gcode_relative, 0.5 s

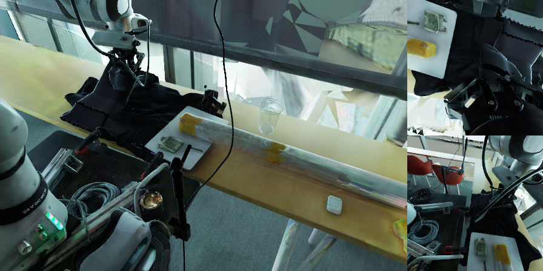R 547 130 200, -4 0 -100, -28 96 1, 24. Camera -152 -544 745, 66 34 -67, 47 -89 0

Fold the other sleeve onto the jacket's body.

G91 G1 X0.8 Y-0.2 Z0.2 A0.0 B0.0 C0.0 S0.0
